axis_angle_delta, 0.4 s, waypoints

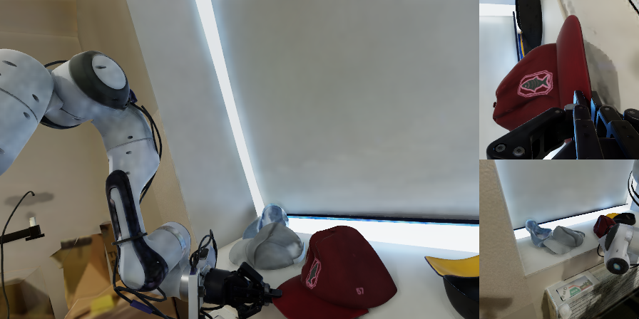R 461 -128 23, 35 -90 -27, -9 26 -96, 9. Camera 36 -453 323, 80 60 3, 59 -76 -27

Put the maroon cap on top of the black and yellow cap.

position: -0.1 -1.5 11.1; rotation: -0.94 -0.30 -0.16 11.5; gripper: 0.0
